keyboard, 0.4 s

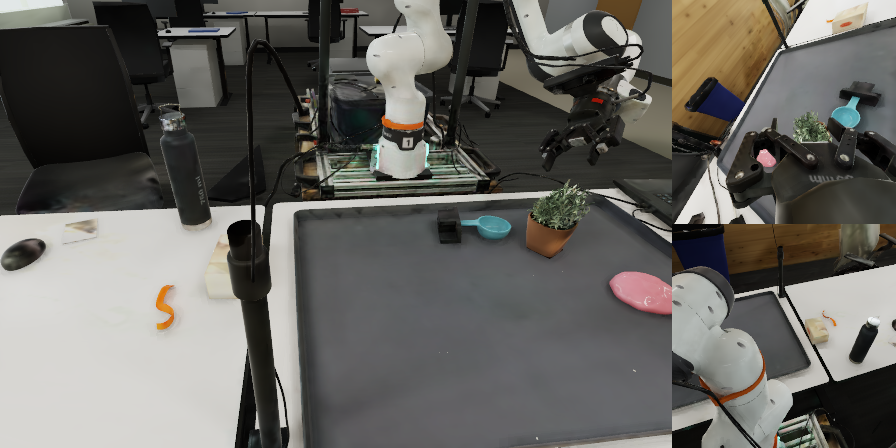R 452 315 738, -52 54 -66, -47 47 75, 87. Camera 507, 0 52 85, 100 0 0

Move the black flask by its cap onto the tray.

> a101 r33 s54 k5 e15 l19
